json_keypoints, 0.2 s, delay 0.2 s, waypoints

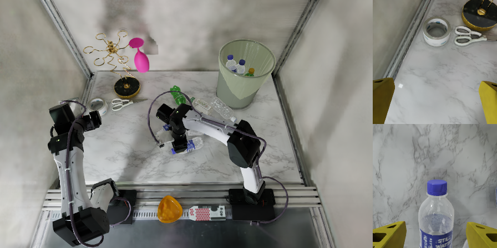R 221 30 104, -5 12 -99, 94 35 0, 53. L 273 403 251, 74 23 -63, 30 -96 0, 81. Camera -166 -6 965, 50 -1 -87, -1 -100 1
{"right": {"points": [226.7, 15.1, 222.9, 187.0, 17.2, 103.9, 255.4, 42.5, 103.9]}, "left": {"points": [184.1, 375.4, 327.3, 287.9, 354.4, 251.5, 258.0, 451.1, 251.4]}}

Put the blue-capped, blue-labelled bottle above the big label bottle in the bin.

{"right": {"points": [223.6, 22.4, 172.1, 184.2, 25.6, 53.0, 253.2, 50.2, 53.4]}, "left": {"points": [184.2, 375.8, 327.6, 288.0, 353.4, 251.9, 258.6, 451.1, 251.4]}}
